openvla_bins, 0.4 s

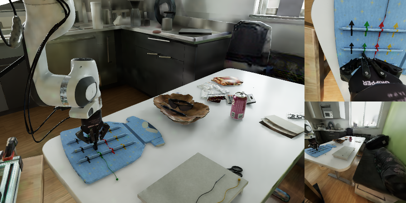R -220 173 900, 0 90 44, 83 -25 50, 1. Camera 572, 0 -90 -44

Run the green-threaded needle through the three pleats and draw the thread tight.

128 128 128 128 128 128 0
